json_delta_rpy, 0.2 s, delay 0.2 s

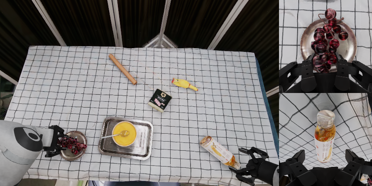R 260 -451 97, 35 45 -82, -79 61 0, 85. L 300 315 38, -1 -33 -94, -100 -2 2, 39. Camera 250 -26 858, 36 0 -93, 4 -100 2

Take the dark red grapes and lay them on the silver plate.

{"right": {"position": {"x": 0.3, "y": 0.1, "z": -1.4}, "grip": 0.99}, "left": {"position": {"x": 0.3, "y": -0.3, "z": -0.6}, "grip": 0.01}}
